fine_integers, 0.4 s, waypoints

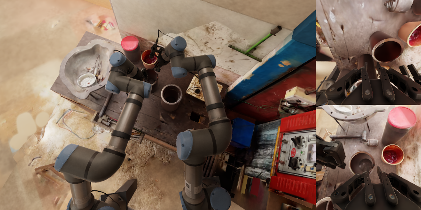R 821 -78 211, 12 40 -91, 91 -42 -6, 29. L 715 -7 207, -11 -39 -91, 90 -42 7, 33. Camera 291 -17 1248, 26 -4 -97, -15 -99 0
82086,-7789,21073,-23901,-15071,-4586,2880,71452,-679,20667,23966,14972,-4466,3283

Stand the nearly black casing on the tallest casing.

83162,-6503,17807,-23916,-15076,-4572,2893,73242,160,17964,23952,14979,-4503,3330
